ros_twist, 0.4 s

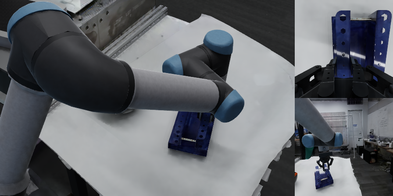R 642 -26 92, -1 0 -100, -44 90 0, 24. Camera -60 -436 999, 50 47 -72, 68 -73 0

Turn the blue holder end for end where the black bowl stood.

twist: {linear: {x: -0.003, y: 0.000, z: -0.017}, angular: {x: 0.00, y: 0.01, z: -0.01}}
gripper: {position: 0.000}
